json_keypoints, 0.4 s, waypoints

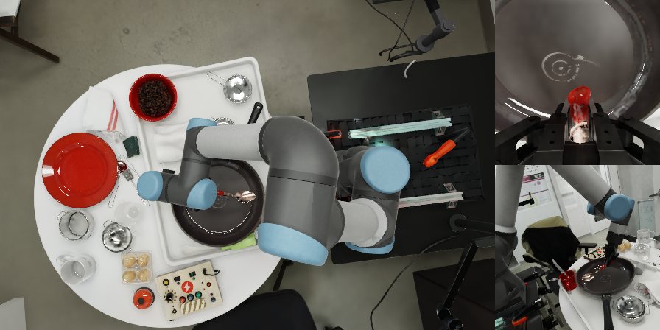R 456 -1 120, -45 13 -89, -32 -95 2, 15. Camera 354 -11 1371, -2 -5 -100, -99 14 1
{"arm": {"points": [510.0, -17.1, 226.3, 462.1, 15.2, 119.7, 450.8, -17.9, 120.4]}}

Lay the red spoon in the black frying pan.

{"arm": {"points": [543.9, -58.8, 160.5, 475.6, -22.5, 68.2, 468.6, -41.4, 68.2]}}
